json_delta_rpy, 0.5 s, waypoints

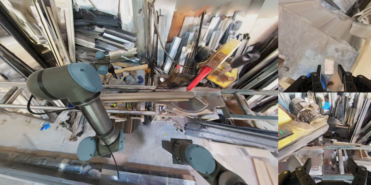R 378 -695 437, 49 -3 -87, 0 -100 4, 88. L 665 324 32, 7 -11 -99, 84 54 0, 44. Camera 86 -14 777, 46 7 -89, 6 -100 -5

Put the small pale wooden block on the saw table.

{"left": {"position": {"x": -0.4, "y": 0.6, "z": -12.9}, "rotation": {"roll": 0.0, "pitch": 0.0, "yaw": -0.1}}}
